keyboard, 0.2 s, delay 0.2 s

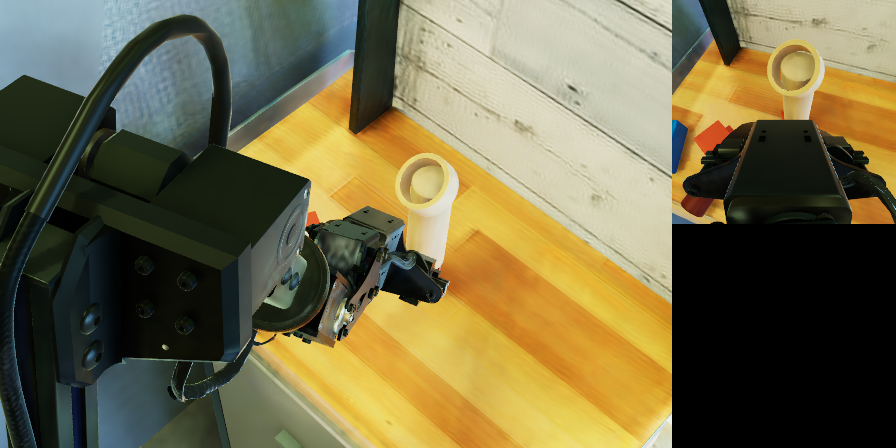R 34 580 398, 30 67 68, 90 3 -43, 45. Camera 670, 0 81 59, 100 0 0

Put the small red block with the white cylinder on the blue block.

> d3 f4 l1
